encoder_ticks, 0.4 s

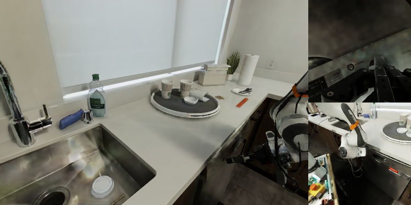R joints -3 19 -3 -149 125 137 -134, 462 38 -85, 58 48 -66, -25 87 42, 1. Camera 136 566 420, 83 -36 -42, -38 -92 5
2010,2264,2009,351,3469,3610,518,1

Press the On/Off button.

2010,2270,2010,358,3469,3609,521,0
